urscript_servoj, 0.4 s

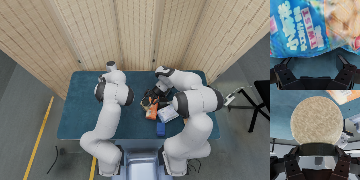R joints -1 14 7 -132 46 99 -15, 363 -39 178, -53 68 -50, -79 -62 0, 56. L joints -29 43 30 -107 -31 141 122, 620 244 21, -2 2 -100, -52 85 3, 73. Camera -122 25 1242, 49 2 -87, 0 -100 -2
servoj([-0.0215, 0.2396, 0.1183, -2.2966, 0.8113, 1.7343, -0.2666]) # right
rq_move(87) # right
servoj([-0.5122, 0.7508, 0.5176, -1.8759, -0.5371, 2.4565, 2.1329]) # left
rq_move(36) # left

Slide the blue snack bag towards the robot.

rq_move(139) # right
servoj([-0.5890, 0.5719, 0.4904, -2.1558, -0.5289, 2.6109, 2.2686]) # left
